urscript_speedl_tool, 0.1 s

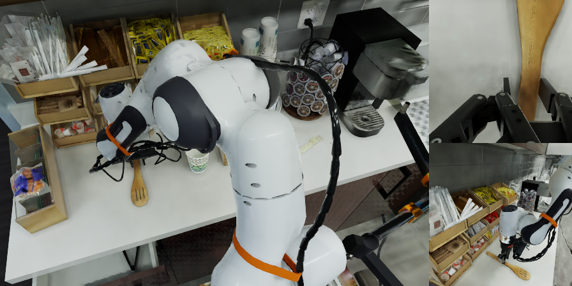R -266 880 583, 1 100 -2, -97 1 -24, 39. Camera 904, 0 79 61, 100 -1 0

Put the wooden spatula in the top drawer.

speedl(in_tool([0.002, -0.003, -0.004, 0.00, 0.00, 0.00]), a=5)
rq_move(143)
